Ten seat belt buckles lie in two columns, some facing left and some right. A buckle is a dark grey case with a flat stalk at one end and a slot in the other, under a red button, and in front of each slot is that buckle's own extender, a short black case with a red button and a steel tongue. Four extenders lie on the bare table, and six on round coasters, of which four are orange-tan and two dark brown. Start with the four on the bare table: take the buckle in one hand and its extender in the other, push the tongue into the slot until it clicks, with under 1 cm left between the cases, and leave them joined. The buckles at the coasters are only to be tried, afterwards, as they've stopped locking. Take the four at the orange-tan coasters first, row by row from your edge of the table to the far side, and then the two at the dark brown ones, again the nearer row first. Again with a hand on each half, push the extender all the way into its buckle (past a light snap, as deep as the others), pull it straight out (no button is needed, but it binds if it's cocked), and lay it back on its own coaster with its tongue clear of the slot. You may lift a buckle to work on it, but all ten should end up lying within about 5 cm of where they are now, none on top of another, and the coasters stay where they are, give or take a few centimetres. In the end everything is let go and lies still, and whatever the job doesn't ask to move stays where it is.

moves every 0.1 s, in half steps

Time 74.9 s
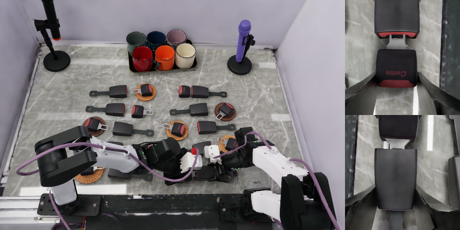C561 R544735320422562492493505600049 L523737319575566499505493400051

R502524509507502502490 L494524512516494501490
R502518509507502502490 L494518512516494501490
R503512508506502501490 L494512512514494499490
R502510506 L494512512516494501490
R502508506 L495512509514494502490
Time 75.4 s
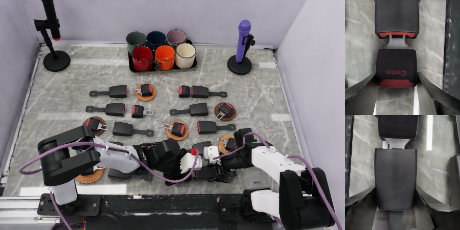C561 R544737321422562492493504600049 L523738319575567500505494400051

R502508506 L496510511513494500490
R502506506 L495510509513496500490
R502506503 L495510509513496500490
R501504502502502503533 L495510509511496501530
R501504502501500502533 L495510506511496501530
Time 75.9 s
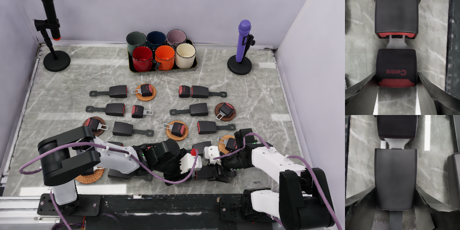C561 R544737322421562495494501600063 L524737319576565502505497400064

R500504500501500502531 L494510505510496503528
R501504492 L479520509505494509500
R503502488494500499500 L471528512501492514500
R503502488494500499500 L473526508498494514500
R503500488494500499500 L478520504497496512500
